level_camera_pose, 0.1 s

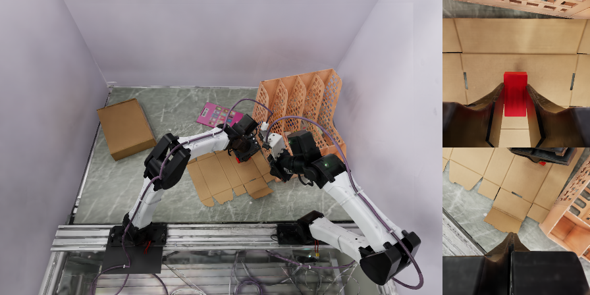R 211 771 375, -49 77 40, 63 0 77, 0. L 138 888 504, 51 83 22, 40 0 -92, 28. Camera 943, 3 85 52, 100 -4 0
R553693344451577540563500577000 L534722376551583522540500408028

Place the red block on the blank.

R553693344451577540563500578000 L535725376551583522540500408000
